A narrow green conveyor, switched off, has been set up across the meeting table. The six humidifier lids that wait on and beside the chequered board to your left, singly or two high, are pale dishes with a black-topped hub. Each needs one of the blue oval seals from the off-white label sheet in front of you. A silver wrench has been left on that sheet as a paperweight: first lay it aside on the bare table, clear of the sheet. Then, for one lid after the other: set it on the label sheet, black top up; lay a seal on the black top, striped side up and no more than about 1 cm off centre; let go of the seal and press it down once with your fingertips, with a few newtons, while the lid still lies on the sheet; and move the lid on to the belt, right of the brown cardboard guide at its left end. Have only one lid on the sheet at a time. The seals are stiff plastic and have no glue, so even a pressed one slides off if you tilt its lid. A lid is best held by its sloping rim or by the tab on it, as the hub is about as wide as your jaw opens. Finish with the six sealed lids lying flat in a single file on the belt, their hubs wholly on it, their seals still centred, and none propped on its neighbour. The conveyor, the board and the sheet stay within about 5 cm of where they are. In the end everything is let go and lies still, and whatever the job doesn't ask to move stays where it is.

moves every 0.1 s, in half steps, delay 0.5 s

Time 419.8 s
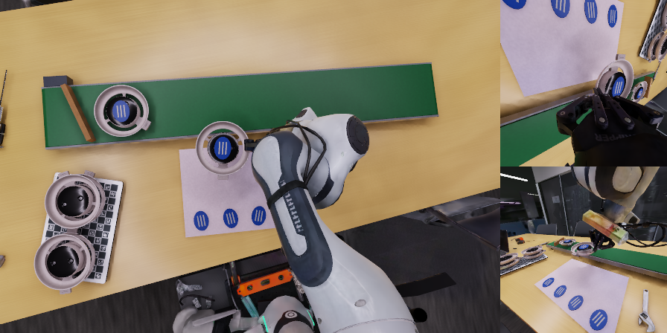C584 R513692278453588503412453496005e545578170

R440518570490504502495
R460526545490504502495
R474530525490504502495
R485530511490504502495
R491526505492504504495
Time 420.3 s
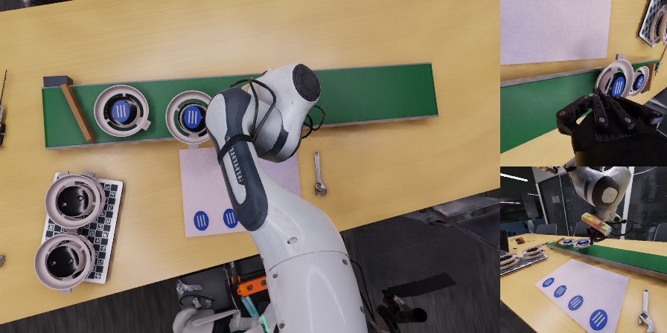C584 R493694298455589502411455495005e534588187

R492520504492504504495
R492518506495504503495
R494510508495504503495
R495506506495504503495
R496504505496504502495
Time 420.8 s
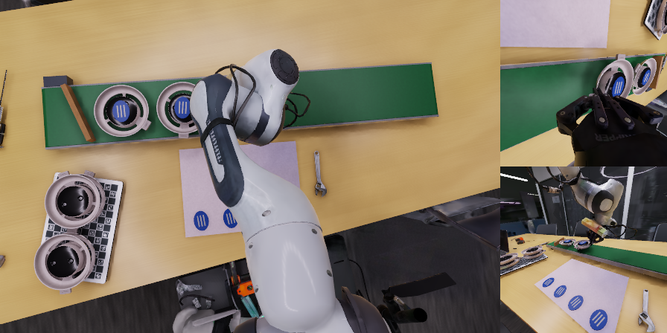C584 R487701305455589500411455496005e529596194

R496504505496504502495
R496504505496504502495
R496504505496504502495
R499504504
R500502503
